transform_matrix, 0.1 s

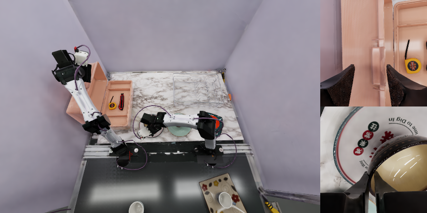R 143 80 67, 3 28 -96, 78 59 19, 7. L 361 491 386, 75 20 -63, 0 -95 -30, 49. Camera -167 41 950, 49 0 -87, -1 -100 0
right matrix: -0.619 0.785 0.028 0.143 0.759 0.589 0.279 0.080 0.202 0.194 -0.960 0.067; gripper: 0.007
left matrix: 0.660 0.000 0.751 0.361 -0.227 -0.954 0.198 0.491 0.716 -0.301 -0.629 0.386; gripper: 0.049

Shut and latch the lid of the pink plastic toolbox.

right matrix: -0.618 0.786 0.024 0.142 0.762 0.592 0.262 0.081 0.192 0.180 -0.965 0.055; gripper: 0.000
left gripper: 0.050
